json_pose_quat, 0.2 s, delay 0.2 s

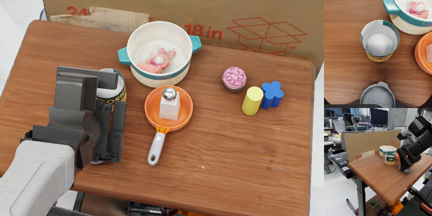R 440 60 21, 56 8 -83, 14 -99 0, 64. Camera 158 -144 798, 44 12 -89, 27 -96 0
{"arm": {"position": [0.440, 0.060, 0.021], "rotation": [0.021, -0.953, -0.065, -0.295], "gripper": 0.064}}

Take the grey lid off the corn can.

{"arm": {"position": [0.439, 0.061, 0.021], "rotation": [0.021, -0.953, -0.065, -0.296], "gripper": 0.074}}
